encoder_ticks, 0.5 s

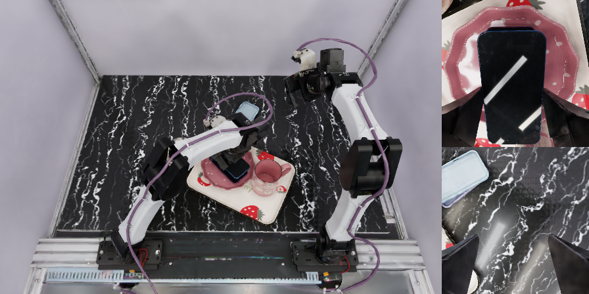R joints 2 109 100 -41 -18 -22, 488 -245 203, 62 33 -71, 51 -86 4, 87. L joints -52 129 112 -75 -28 -94, 308 -5 76, 35 31 -88, 67 -74 1, 72. Camera -162 18 959, 50 0 -86, 1 -100 0
2073,3283,3188,1586,1848,1793,87,1451,3520,3321,1200,1731,974,72

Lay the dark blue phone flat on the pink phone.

2072,3297,3202,1565,1833,1806,88,1453,3516,3319,1185,1716,969,31
